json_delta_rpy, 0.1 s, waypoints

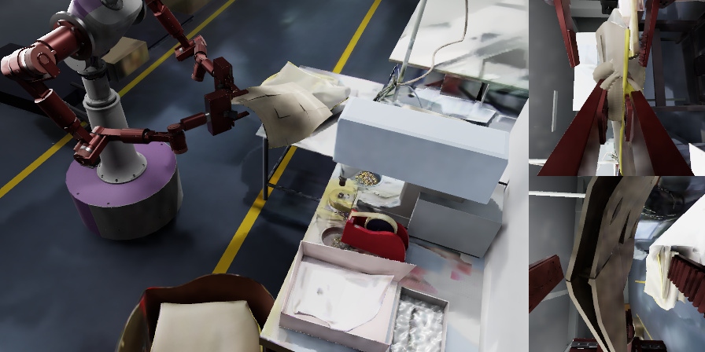R 709 11 135, 58 82 0, -1 1 -100, 92. L 652 72 129, 82 -57 -5, -4 3 -100, 9. Base. Camera 1289 -1254 1058, -27 68 -69, 93 37 0

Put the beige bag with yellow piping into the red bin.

{"right": {"position": {"x": 0.7, "y": 2.1, "z": 0.7}, "rotation": {"roll": -0.3, "pitch": 0.0, "yaw": 0.0}}, "left": {"position": {"x": -0.1, "y": -0.1, "z": 0.2}, "rotation": {"roll": -0.2, "pitch": 0.3, "yaw": 0.2}, "grip": 0.00}}
